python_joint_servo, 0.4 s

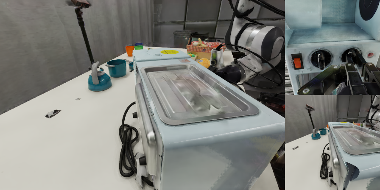R joints -17 37 -15 -145 105 92 91, 442 -10 91, 69 70 -20, -13 -15 -98, 14. Camera 408 450 336, 40 -76 -51, -90 -44 -4
arm.servo_j([-0.289, 0.641, -0.270, -2.538, 1.838, 1.606, 1.584])
arm.gripper.move(0.014)

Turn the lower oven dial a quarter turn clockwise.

arm.servo_j([-0.319, 0.620, -0.242, -2.540, 1.813, 1.636, 1.664])
arm.gripper.move(0.000)
